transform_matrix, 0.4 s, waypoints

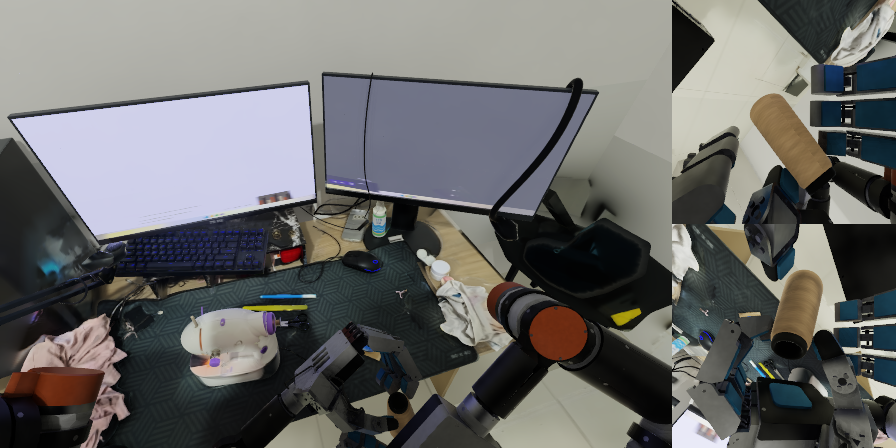R 299 -110 144, 79 13 -60, 28 -95 17, 68, tips -99 -54 143, -118 -138 144, -90 -153 141, -64 -171 138. L 322 -93 174, -44 -71 -54, 86 -52 -2, 24, tips -99 65 136, -98 113 134, -62 112 121, -34 124 113. Base. Camera 128 1 743, 75 1 -66, 0 -100 -1
right matrix: 0.549 0.280 0.788 0.299 0.301 -0.945 0.126 -0.110 0.780 0.168 -0.603 0.144; gripper: 0.068; thumb: -0.099 -0.054 0.143; index: -0.118 -0.138 0.144; middle: -0.090 -0.153 0.141; ring: -0.064 -0.171 0.138
left matrix: 0.268 0.856 -0.441 0.322 0.472 -0.516 -0.715 -0.093 -0.840 -0.017 -0.542 0.174; gripper: 0.024; thumb: -0.099 0.065 0.136; index: -0.098 0.113 0.134; middle: -0.062 0.112 0.121; ring: -0.034 0.124 0.113
base: 0.000 0.000 0.000

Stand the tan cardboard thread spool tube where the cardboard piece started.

right matrix: 0.551 0.279 0.787 0.326 0.304 -0.945 0.122 -0.102 0.778 0.172 -0.605 0.142; gripper: 0.069; thumb: -0.100 -0.054 0.142
left matrix: 0.268 0.856 -0.441 0.322 0.472 -0.516 -0.715 -0.093 -0.840 -0.017 -0.543 0.174; gripper: 0.023; thumb: -0.100 0.065 0.136; ring: -0.035 0.125 0.114
